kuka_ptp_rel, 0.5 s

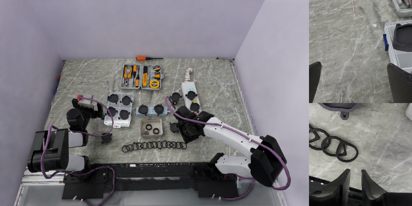R joints 43 68 42 -51 6 18, 147 -180 63, 24 7 -97, 40 -91 3, 16. L joints 6 79 9 59 14 7, 344 301 89, 97 -14 -18, -16 -98 -8, 88. Camera -185 -1 953, 52 -2 -85, -2 -100 1

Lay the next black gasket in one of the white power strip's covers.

R: PTP_REL {A1 -0.93, A2 0.08, A3 -3.39, A4 3.70, A5 -1.50, A6 -1.24}
R: GRIP(16.5)
